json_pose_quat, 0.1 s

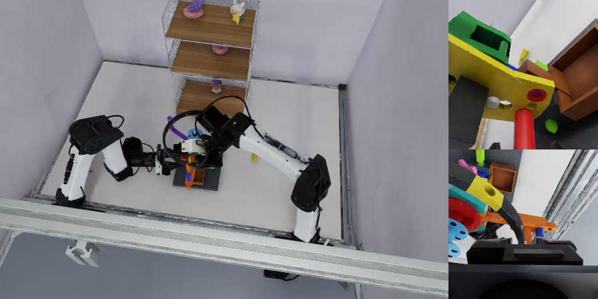R 160 -22 231, -8 50 -86, -97 -24 -5, 30. L 261 72 62, 23 -96 -14, -58 -2 -81, 34. Camera -390 -180 1202, 53 7 -84, 15 -99 1
{"right": {"position": [0.160, -0.022, 0.231], "rotation": [0.181, -0.763, 0.589, 0.193], "gripper": 0.030}, "left": {"position": [0.261, 0.072, 0.062], "rotation": [0.121, 0.310, -0.690, 0.643], "gripper": 0.034}}

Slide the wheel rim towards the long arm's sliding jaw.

{"right": {"position": [0.161, -0.021, 0.228], "rotation": [0.176, -0.764, 0.590, 0.193]}}
